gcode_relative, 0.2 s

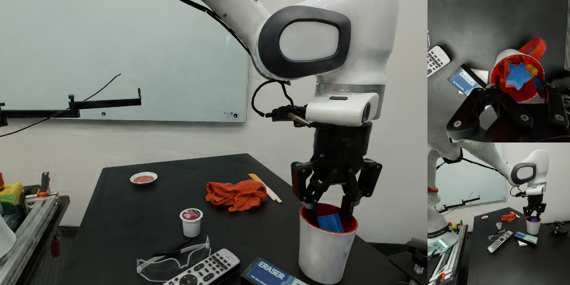R 619 -218 114, 0 0 -100, 98 -21 0, 60. Camera 322 -488 346, 31 91 -28, 95 -32 0

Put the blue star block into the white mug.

G91 G1 X-0.2 Y0.9 Z7.7
